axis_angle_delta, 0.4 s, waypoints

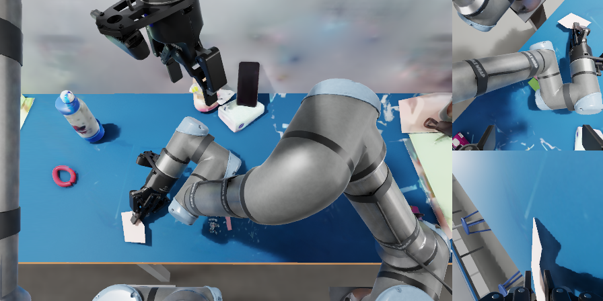R 249 318 34, -63 54 -56, 19 -59 -79, 16. L 327 119 492, -15 -12 -98, 70 69 -19, 88. Camera -19 59 913, 49 1 -87, 1 -100 -1

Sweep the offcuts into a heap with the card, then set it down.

right position: 0.8 -2.6 0.6; rotation: -0.22 -0.98 -0.01 0.4; gripper: 2.4
left position: 0.0 0.0 0.0; rotation: -0.42 0.50 0.76 0.1
